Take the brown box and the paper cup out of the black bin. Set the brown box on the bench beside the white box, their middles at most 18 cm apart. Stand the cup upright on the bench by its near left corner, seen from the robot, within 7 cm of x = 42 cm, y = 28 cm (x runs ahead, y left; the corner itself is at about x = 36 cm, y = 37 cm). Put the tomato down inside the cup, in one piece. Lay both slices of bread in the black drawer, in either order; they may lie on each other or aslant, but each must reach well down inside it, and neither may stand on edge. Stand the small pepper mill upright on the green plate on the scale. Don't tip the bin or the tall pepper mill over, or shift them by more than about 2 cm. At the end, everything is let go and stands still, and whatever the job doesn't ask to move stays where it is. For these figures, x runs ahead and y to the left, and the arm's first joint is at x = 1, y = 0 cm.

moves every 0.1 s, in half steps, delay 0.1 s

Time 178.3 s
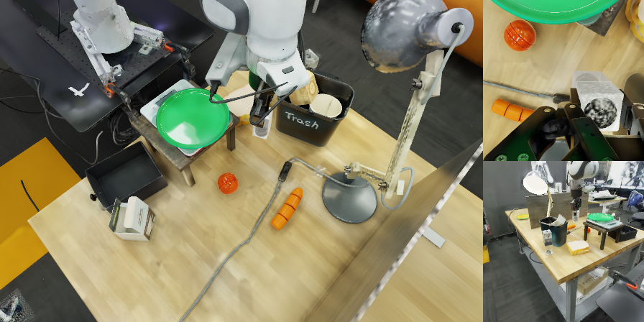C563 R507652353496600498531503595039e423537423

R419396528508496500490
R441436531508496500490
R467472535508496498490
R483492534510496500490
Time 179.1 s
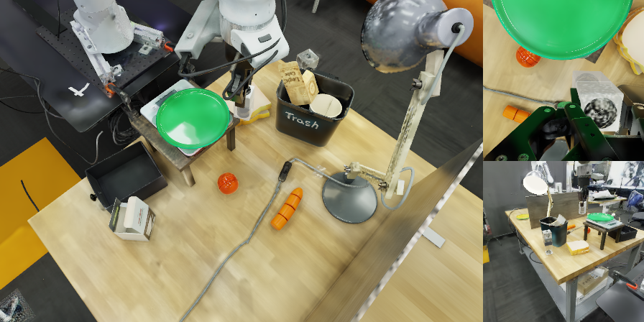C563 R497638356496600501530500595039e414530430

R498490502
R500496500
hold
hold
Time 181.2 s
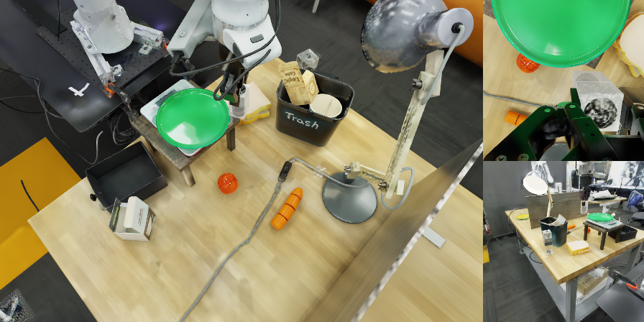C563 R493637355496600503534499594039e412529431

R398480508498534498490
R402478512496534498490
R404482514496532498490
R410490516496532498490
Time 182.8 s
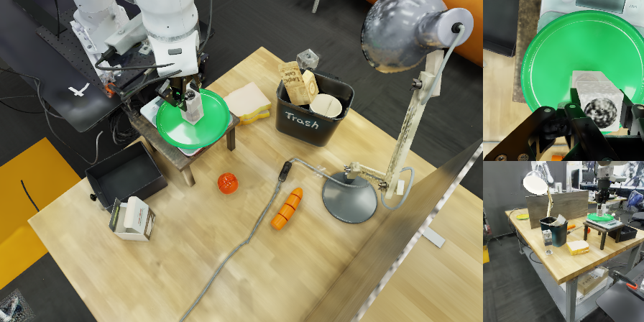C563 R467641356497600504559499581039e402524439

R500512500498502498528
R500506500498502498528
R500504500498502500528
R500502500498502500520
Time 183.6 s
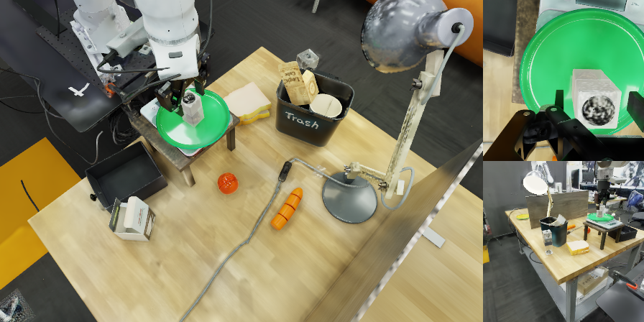C563 R467643355497600503560499580066e402524438

hold
hold
hold
hold
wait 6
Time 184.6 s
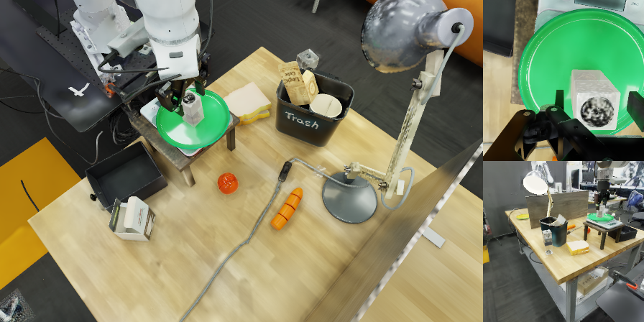C563 R467643356497600503560499580066e402524438

R502454502
R506408504
R525406526498510498500
R541420549496518496500
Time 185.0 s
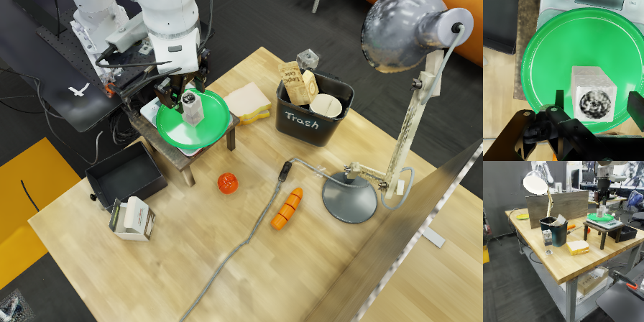C563 R468638355498600502560500580066e401523440

R547450563496522496500
R554488577498524496500
R552514581498526496500
R554526581498528494500
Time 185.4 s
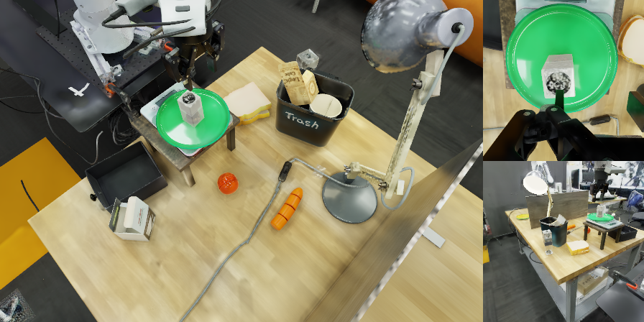C563 R475630363500600498568502573066e399522447

R543526563498522494500
R541534559496524494495
R541542555496526492495
R543550557494530492500
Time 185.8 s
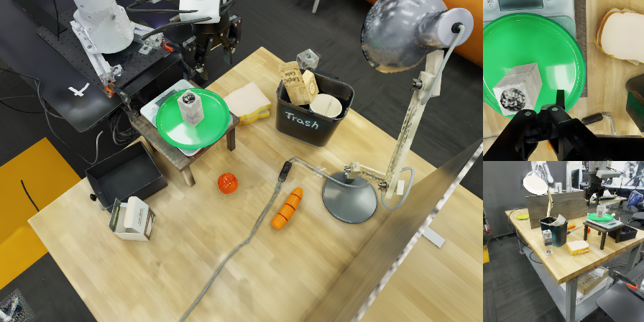C563 R483634373502600495577501564063e399521449

R545560557494530494500
R545568555492530494500
R547574551494530494500
R535560535496522496500
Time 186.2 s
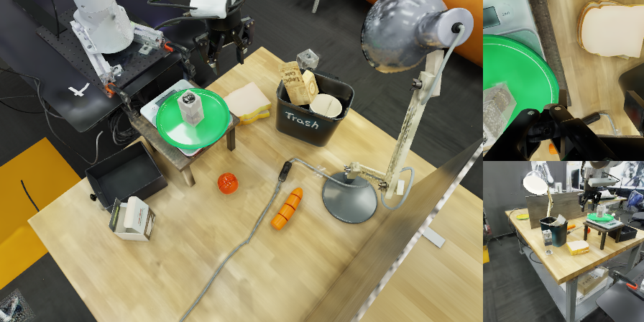C563 R489642381505599490586501551061e401522450

R533568525498516498500
R532576517500512498500
R536586517500510498500
R532576515502508498500
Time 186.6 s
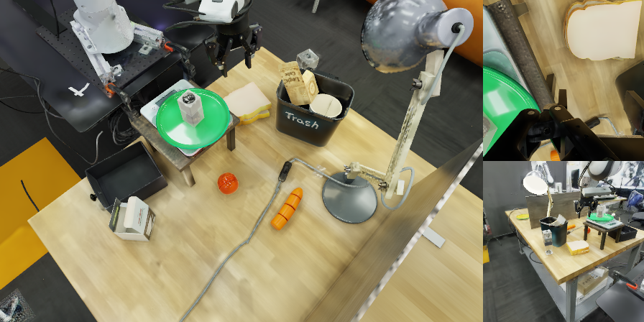C563 R494650386506599487590501544061e405523447

R528574509
R524566502
R522558498
R520552496
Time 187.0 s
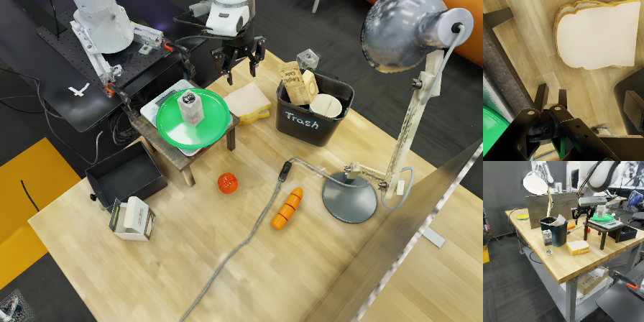C563 R496660388506599487591500542061e410525441

R520544494
R520536492
R520532490
R520530490
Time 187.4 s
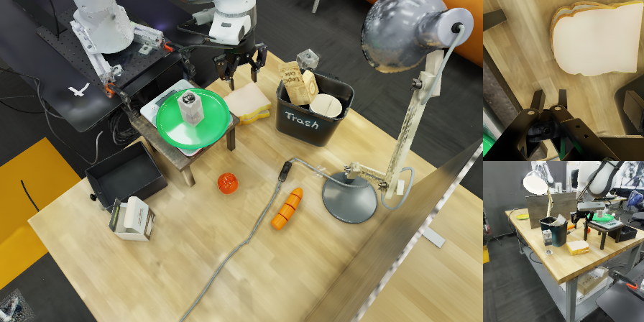C563 R497666389506599487591500541061e413527438

R518530490
R518530492
R516526492
R514520492
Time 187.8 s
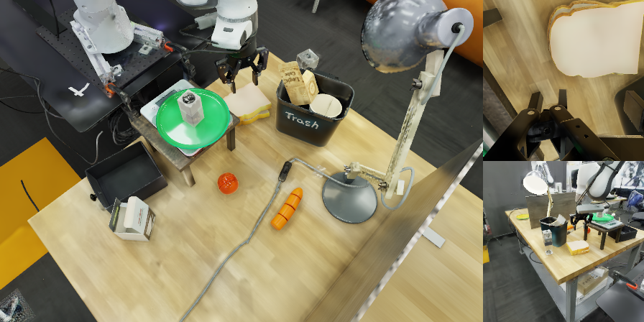C563 R498668389506599487591500541061e415528436

R514514492
R512510492
R512510492
R510510492
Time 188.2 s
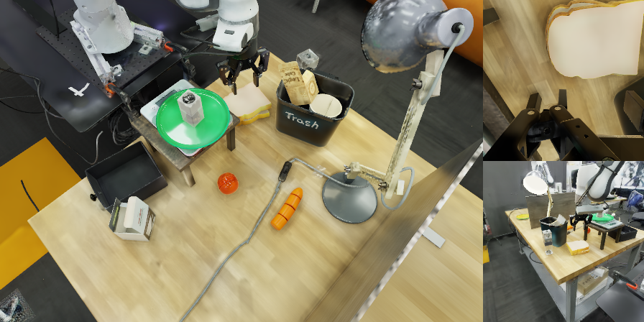C563 R499669388507599487591499541061e416529435

R506508494
R502506496
hold
hold
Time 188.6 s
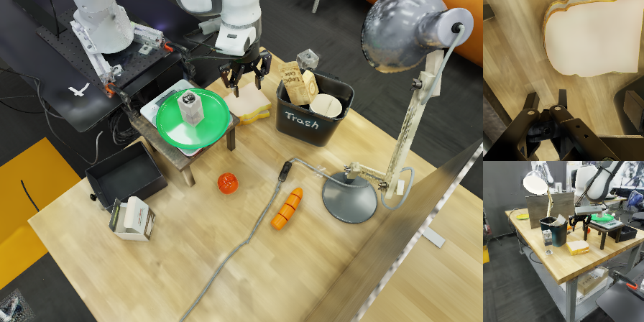C563 R500671387506599488591499541061e418530434

R496496502
R496496502
R496496502
R496496502
R496496502
R496496502
R496496502
R496496502
R496496502
R496496502
R496496502
hold
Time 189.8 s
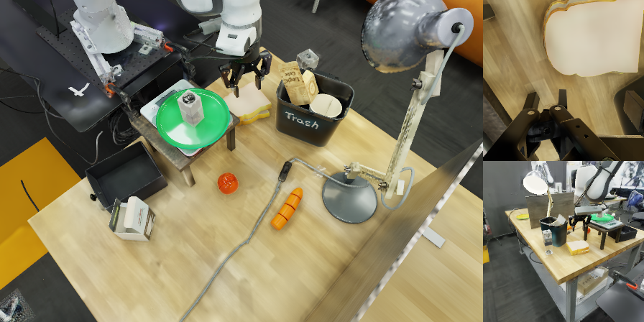C563 R500671387506599488591499541061e418530434

hold
hold
hold
hold
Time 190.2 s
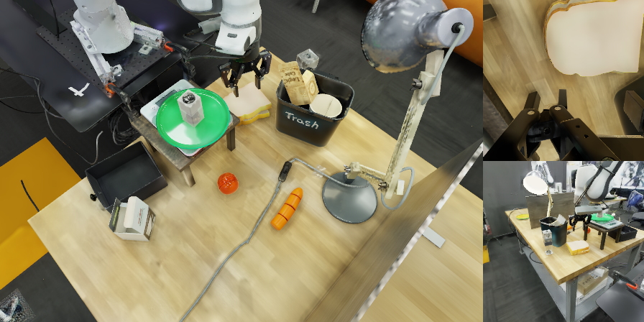C563 R500670387506599488591500541061e417530434

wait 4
R508526484
R515550468
R515556466
R525576453
